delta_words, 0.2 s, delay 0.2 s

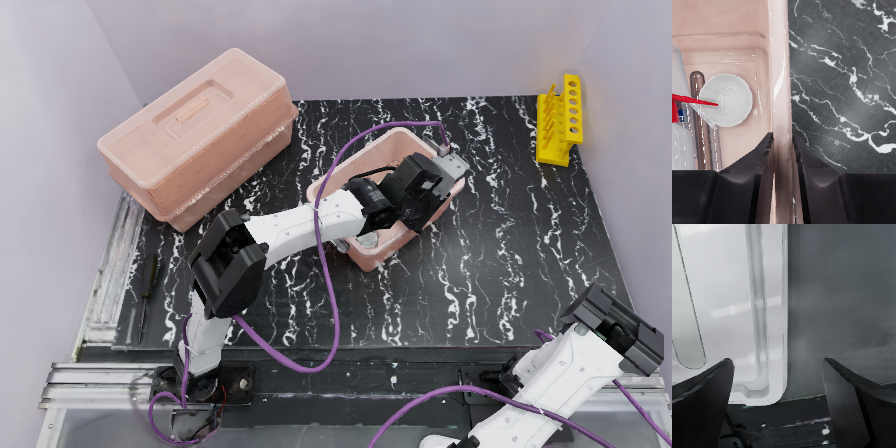R 110 836 -36, -8 93 -35, -97 0 23, 67. L 160 800 488, 58 66 47, 62 1 -79, 14. Camera 941, -3 86 50, 100 3 0

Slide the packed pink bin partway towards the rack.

R right 0 open 1 L right 2 down 1 near 2 tipaway 0 open 26
